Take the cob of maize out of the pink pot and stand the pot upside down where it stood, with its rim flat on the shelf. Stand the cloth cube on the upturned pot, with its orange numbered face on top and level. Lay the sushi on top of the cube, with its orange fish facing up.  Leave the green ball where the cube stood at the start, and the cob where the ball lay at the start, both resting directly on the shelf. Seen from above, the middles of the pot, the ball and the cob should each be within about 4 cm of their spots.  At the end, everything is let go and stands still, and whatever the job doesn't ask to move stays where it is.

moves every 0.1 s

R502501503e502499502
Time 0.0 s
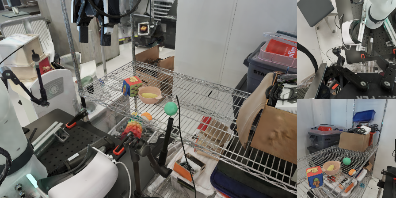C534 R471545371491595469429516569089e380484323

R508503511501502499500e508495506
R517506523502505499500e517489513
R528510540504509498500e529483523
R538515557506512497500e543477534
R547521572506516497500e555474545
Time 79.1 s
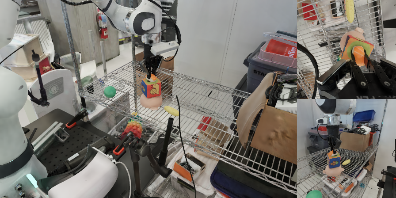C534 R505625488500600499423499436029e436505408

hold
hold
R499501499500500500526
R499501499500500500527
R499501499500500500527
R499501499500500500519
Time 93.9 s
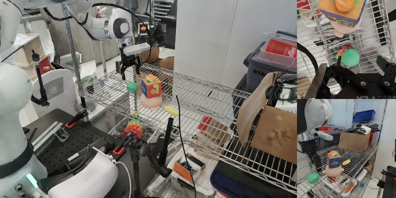C534 R479639508511599488422501438089e424517421

R501501502
R501501502
R501501501
R501502501
R500502500
R500502500
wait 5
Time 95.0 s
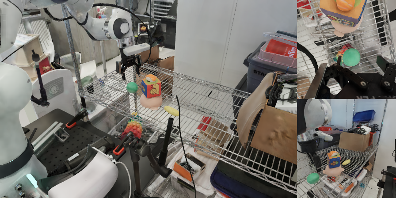C534 R479639508511599488422501438089e424517421

hold
hold
hold
hold
hold
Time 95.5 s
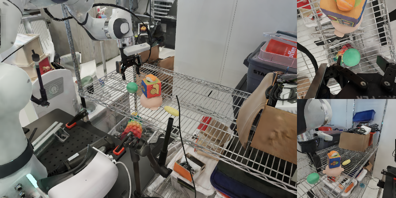C534 R479639508511599488422501438089e424517421

hold
hold
hold
hold
hold
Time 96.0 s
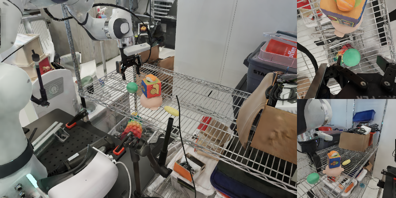C534 R480639508511599488422501438089e424517421

done
